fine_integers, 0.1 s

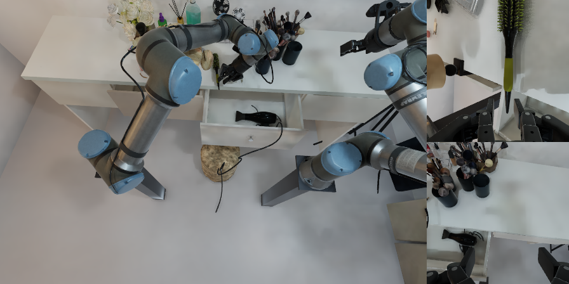R 371 -484 345, 48 -2 -88, 11 -99 9, 88. L 445 -7 56, -8 61 -79, 14 -78 -61, 32. Camera -277 11 935, 39 1 -92, 6 -100 2
37122,-48356,34459,29802,2013,7610,8759,44457,-721,5598,-24746,-2062,423,3186

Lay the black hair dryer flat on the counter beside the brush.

37049,-47761,32977,29673,2469,7409,8760,42953,-991,6253,-24814,-2061,145,3221
